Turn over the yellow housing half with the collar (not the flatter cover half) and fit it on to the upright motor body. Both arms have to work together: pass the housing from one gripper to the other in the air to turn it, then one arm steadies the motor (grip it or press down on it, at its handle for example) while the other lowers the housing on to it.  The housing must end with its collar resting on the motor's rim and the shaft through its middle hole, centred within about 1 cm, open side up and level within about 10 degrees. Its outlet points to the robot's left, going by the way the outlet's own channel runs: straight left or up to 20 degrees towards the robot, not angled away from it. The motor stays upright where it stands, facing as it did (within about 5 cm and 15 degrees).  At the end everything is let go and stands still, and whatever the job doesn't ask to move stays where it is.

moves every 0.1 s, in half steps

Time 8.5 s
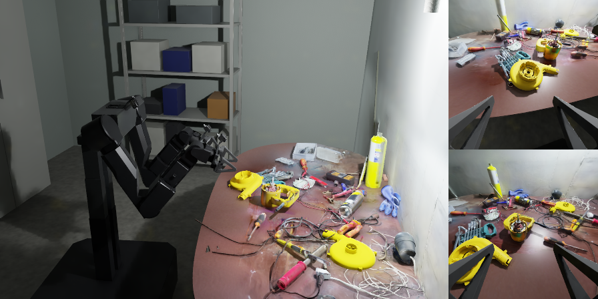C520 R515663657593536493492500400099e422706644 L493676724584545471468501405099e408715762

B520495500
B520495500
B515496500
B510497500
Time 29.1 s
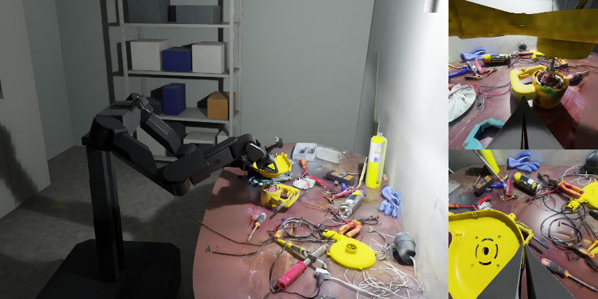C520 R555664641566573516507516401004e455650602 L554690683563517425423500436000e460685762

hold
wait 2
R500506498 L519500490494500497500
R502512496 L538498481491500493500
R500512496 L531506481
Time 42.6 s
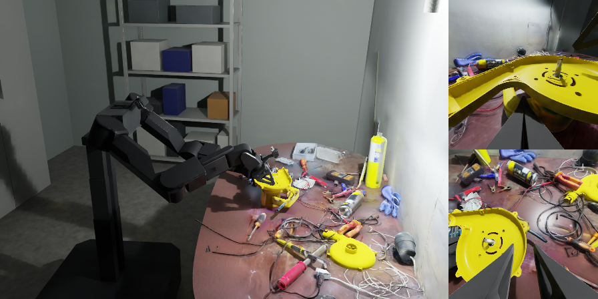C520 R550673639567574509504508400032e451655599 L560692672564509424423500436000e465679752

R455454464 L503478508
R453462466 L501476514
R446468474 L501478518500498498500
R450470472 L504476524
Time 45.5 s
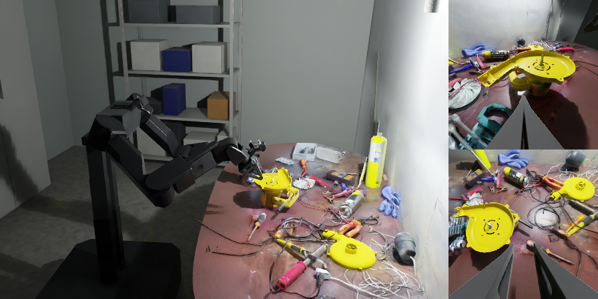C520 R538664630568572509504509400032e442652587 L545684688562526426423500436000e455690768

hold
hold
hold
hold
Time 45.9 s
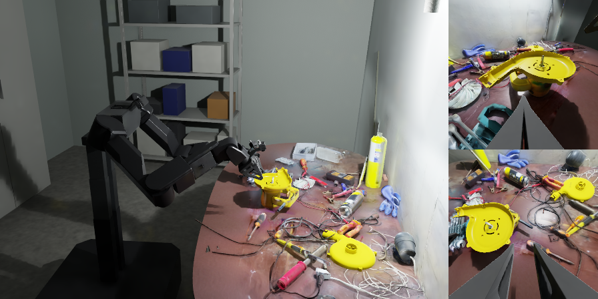C520 R538664630568572509504509400032e442652587 L545684688562526426423500436000e455690768

hold
hold
hold
hold
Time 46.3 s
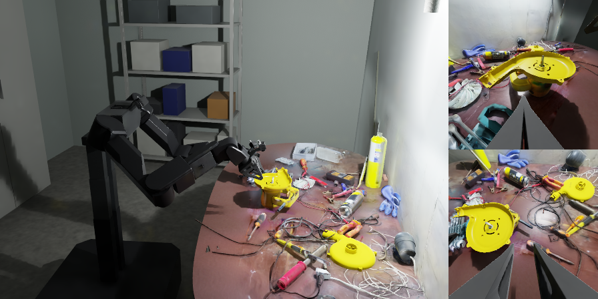C520 R538664630568572509504509400032e442652587 L546684688562526426423500436000e455690768

hold
hold
hold
hold
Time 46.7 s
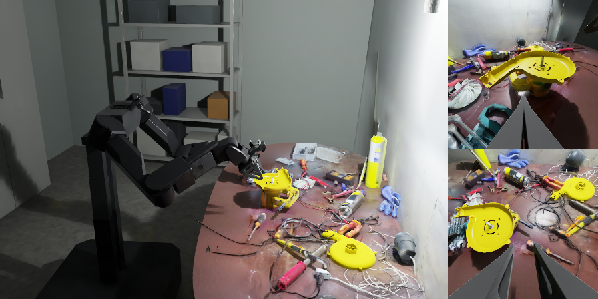C520 R538664630568572509504509400032e442652587 L546684688562526426423500436000e455690768

done
